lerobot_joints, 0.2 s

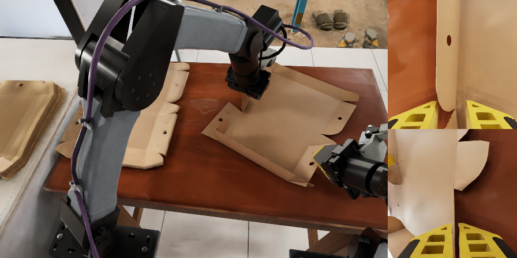R joints -15 54 9 -8 -36 35, 224 -190 31, 62 44 -65, -34 -60 -73, 1. L joints -34 125 91 -36 -2 -8, 410 -42 26, 32 -17 -93, -44 -90 1, 20. Camera -84 -4 542, 57 15 -81, 15 -99 -8
{"right_j1.pos": -15.1, "right_j2.pos": 54.4, "right_j3.pos": 9.1, "right_j4.pos": -7.9, "right_j5.pos": -35.8, "right_j6.pos": 34.9, "right_grip.pos": 2, "left_j1.pos": -34.3, "left_j2.pos": 124.5, "left_j3.pos": 91.4, "left_j4.pos": -36.2, "left_j5.pos": -2.3, "left_j6.pos": -7.9, "left_grip.pos": 22}

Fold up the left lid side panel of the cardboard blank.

{"right_j1.pos": -15.1, "right_j2.pos": 54.4, "right_j3.pos": 9.1, "right_j4.pos": -7.8, "right_j5.pos": -35.8, "right_j6.pos": 34.9, "right_grip.pos": 0, "left_j1.pos": -34.4, "left_j2.pos": 125.1, "left_j3.pos": 91.9, "left_j4.pos": -36.2, "left_j5.pos": -1.9, "left_j6.pos": -8.0, "left_grip.pos": 0}
